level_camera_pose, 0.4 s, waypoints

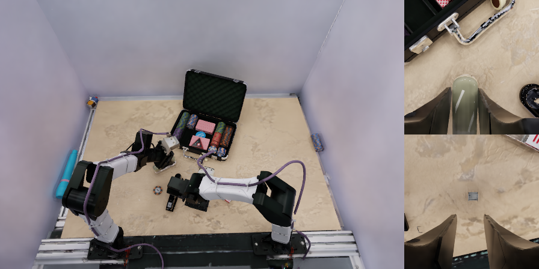R -10 955 297, 10 94 32, 96 0 -28, 33. L -136 958 500, 66 64 39, 51 0 -86, 28. Camera 1000, 0 83 55, 100 -1 0
R497739324510594532596500472033 L466740375566564539551500414028

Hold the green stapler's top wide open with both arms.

R498739324510594532596499472032 L466740375566565539551499414000
